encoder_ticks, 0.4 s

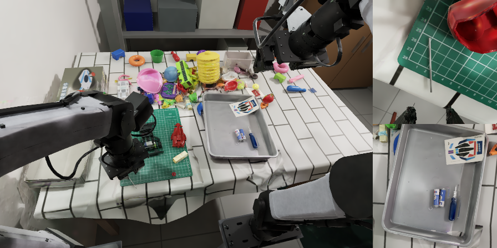R joints -14 78 100 -84 -6 -13, 280 -278 322, 48 -1 -88, -1 -100 1, 94. L joints -36 84 52 -58 0 -63, 190 93 69, 0 -1 -100, 46 -89 0, 23. Camera -67 27 578, 61 -18 -77, -20 -98 7
1889,2930,3184,1096,1980,1906,94,1643,3006,2642,1392,2052,1329,23

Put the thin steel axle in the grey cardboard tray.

1889,2930,3184,1096,1980,1906,94,1648,3020,2615,1441,2050,1319,22
